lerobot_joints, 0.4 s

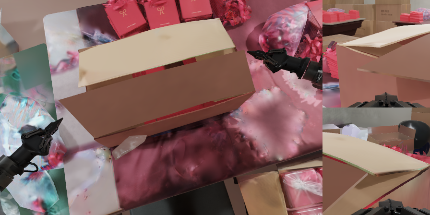R joints 120 -34 -157 81 45 -1 -46, 580 -305 216, 68 68 -28, 70 -71 0, 0. L joints 69 -41 -42 -75 -36 -7 64, 483 379 197, 67 -72 -20, -73 -68 -1, 0. Camera 188 154 910, 34 -13 -93, -24 -97 4
{"right_j1.pos": 119.8, "right_j2.pos": -34.2, "right_j3.pos": -157.0, "right_j4.pos": 81.0, "right_j5.pos": 44.7, "right_j6.pos": -1.4, "right_j7.pos": -45.8, "right_grip.pos": 0, "left_j1.pos": 68.8, "left_j2.pos": -41.3, "left_j3.pos": -41.7, "left_j4.pos": -74.9, "left_j5.pos": -36.1, "left_j6.pos": -6.8, "left_j7.pos": 63.8, "left_grip.pos": 0}

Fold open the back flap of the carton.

{"right_j1.pos": 121.2, "right_j2.pos": -35.6, "right_j3.pos": -157.0, "right_j4.pos": 80.1, "right_j5.pos": 44.0, "right_j6.pos": -1.5, "right_j7.pos": -46.3, "right_grip.pos": 0, "left_j1.pos": 68.0, "left_j2.pos": -41.3, "left_j3.pos": -41.2, "left_j4.pos": -74.0, "left_j5.pos": -36.1, "left_j6.pos": -7.0, "left_j7.pos": 64.1, "left_grip.pos": 0}
